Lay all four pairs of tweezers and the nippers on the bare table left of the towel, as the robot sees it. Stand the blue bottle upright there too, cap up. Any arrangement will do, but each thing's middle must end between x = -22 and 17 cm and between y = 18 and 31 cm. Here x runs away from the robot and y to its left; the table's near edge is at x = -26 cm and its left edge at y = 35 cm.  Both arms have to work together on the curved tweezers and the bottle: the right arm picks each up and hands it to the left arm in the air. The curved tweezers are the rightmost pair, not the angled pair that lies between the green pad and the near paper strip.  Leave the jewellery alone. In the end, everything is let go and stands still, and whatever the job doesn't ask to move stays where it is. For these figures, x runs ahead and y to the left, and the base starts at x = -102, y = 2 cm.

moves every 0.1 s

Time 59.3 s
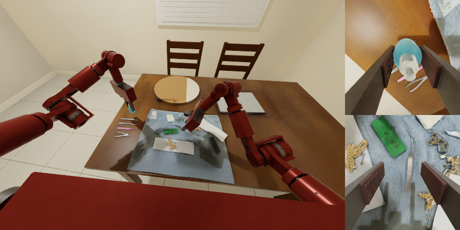C548 R518640352468594515547502588051e575603293 L436634384506600497572494431033e400574329 E506549

R510520507496507488500 L474529519504507509490
R507520504497505492500 L487531509502504505490
R503517503499502496500 L496528502
R501512502 L499520500
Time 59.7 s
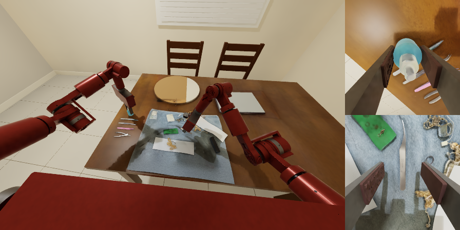C548 R521648354478597513552500585051e573600294 L431646387500600500569500427033e401578328 E506549

R500507500 L500511500
R500503500 L500504500
hold
hold
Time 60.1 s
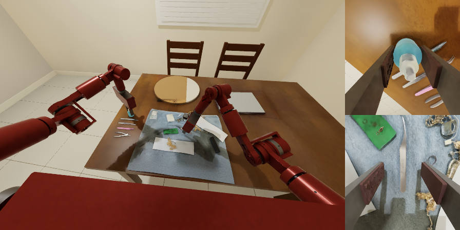C548 R521649354478597513552500585051e572601293 L431648387500600500569500427033e401579328 E506549

hold
R500500500500500500466 L500502500
R500500500500500500466 L500504500
R500500500500500500481 L500505500
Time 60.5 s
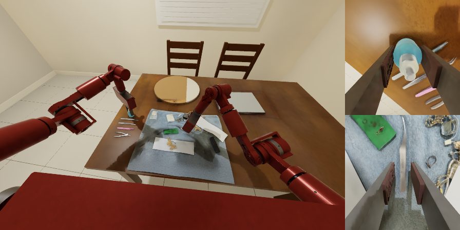C548 R521649354478597513552500585021e572601293 L431649387500600500569500427033e401579328 E506549

R500500500500500500495 L500504500
L500503500
L500504500
L500504500
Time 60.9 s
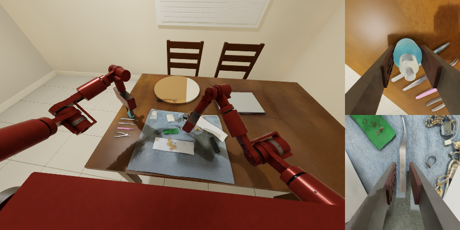C548 R520649354478597513552500585018e572601293 L431650387500600500569500427033e401580328 E506549

L500500500
L500500500
L500500499
hold
L500499500
L500498499
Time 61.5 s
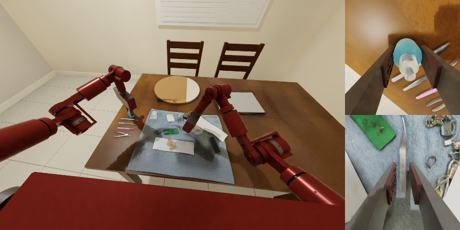C548 R521649354478597513552500585017e572601293 L431650387499600500568501427033e401580327 E506549

L500498499
hold
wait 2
R500502500
R501504500
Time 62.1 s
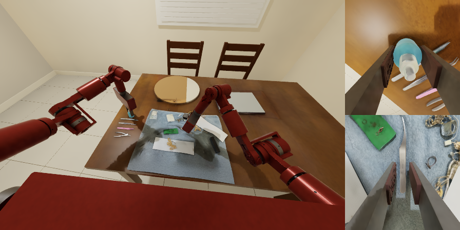C548 R520650354478597513552500585017e572601293 L431650387499600500568501427033e401580327 E506549

R501505500500499500500
R500503500
R500503500
R500504500
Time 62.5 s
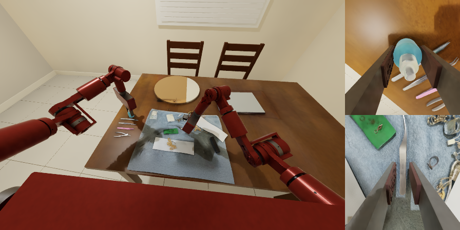C548 R520651354478597513551500586017e572602293 L431650387499600500569501427033e401580327 E506549

R500505500
R500504500
R500504500
R500504500
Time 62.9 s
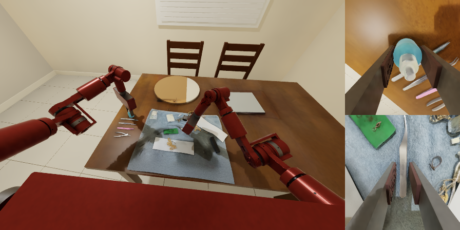C548 R520653354478597513551500586017e573602292 L431650387499600500569501427033e401580327 E506549

R501504500
R500504500
R500500500
R500500500
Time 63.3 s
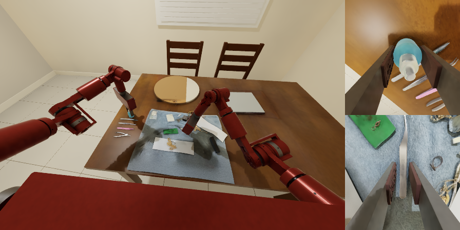C548 R520654355478597513551500586017e573603292 L431650387499600500569501427033e401580327 E506549

R500500500
R501499499
R501498499
hold
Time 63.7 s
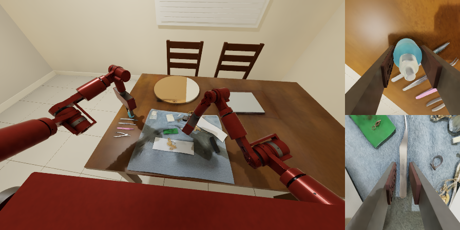C548 R520654354478597513551500586017e573603292 L431650387499600500569501427033e401580327 E506549

hold
hold
R500500500500500500483 L500499500500500500514
R500500500500500500483 L500499500500500500514
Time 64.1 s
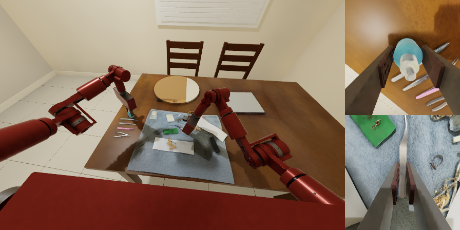C548 R520654354478597513551500586009e573603292 L431650387499600500569501427042e401580327 E506549

R500500500500500500492 L501500500500500500509
R500500500500500500492
R500500500500500500492
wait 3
R500495500 L500488500
R500491500 L500476500
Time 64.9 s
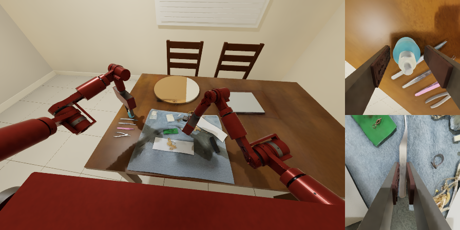C548 R521653354478597513551500586009e573602292 L431647387499600500568501427047e400579328 E506549

R499484499 L504457498500501499500
R497478498500498501492 L507443495501503498500
R494477495501495502492 L526460481503511493500
R491478493501493503492 L545481467504519487500e494531491
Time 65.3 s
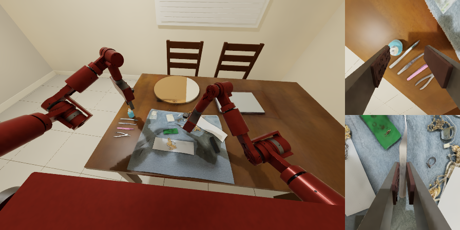C548 R519645353476596512547500588009e573600294 L439629381508600502559497420047e398576328 E506549

R489482491501492504492 L550491460504521486500e500539488
R488486489501491504492 L550491462505520486500
R487489488501490504492 L552491460504521486500
R486491488501490505492 L551490460504521486500
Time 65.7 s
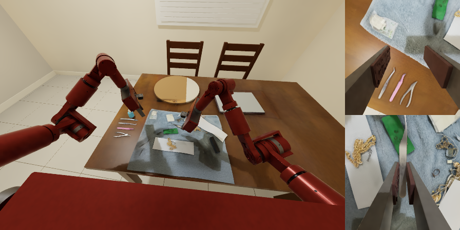C548 R514638348469594510534501594009e572600294 L461624364529596503531494405047e399589324 E506549

R486492488501490505492 L552489460505521485500
R487492489502491504492 L551489461505521486500
R487492488502491504492 L551492462504520487500
R488492488501490504492 L551495463504519487500
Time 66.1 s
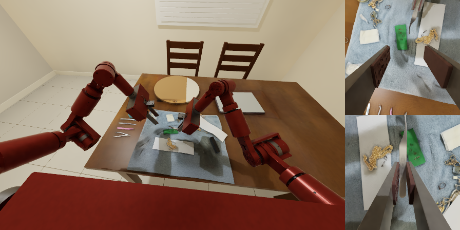C548 R508635344462592508520500598009e572601293 L483620348549587498500498400047e404597320 E506549

R490493491501492504492 L541508474503513491500
R491494493501494503492 L532519485501507495500
R494497495500496502492 L519517494500503498500
R496498496500497501492 L510512497
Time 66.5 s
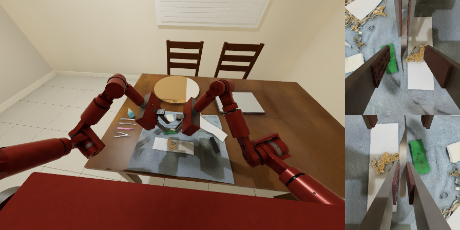C548 R505633341458590505512500599009e571601293 L495626342554584493489499401047e409603316 E506549

R498498498 L504506499
hold
hold
hold
